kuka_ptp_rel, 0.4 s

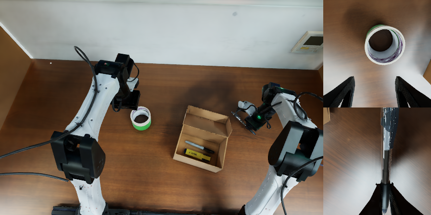R joints -16 129 100 -66 -2 -55, 394 -354 36, -8 5 -99, 63 -77 -9, 11. L joints -9 118 113 -82 4 -2, 403 173 168, 3 -8 -100, -11 -99 8, 50. Camera 69 33 848, 45 2 -89, 5 -100 0

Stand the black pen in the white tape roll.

R: PTP_REL {A1 -2.51, A2 -3.27, A3 4.16, A4 -8.43, A5 -6.20, A6 -3.45}
R: GRIP(6.5)
L: PTP_REL {A1 0.46, A2 -3.02, A3 -2.53, A4 1.25, A5 4.36, A6 1.60}
L: GRIP(49.7)
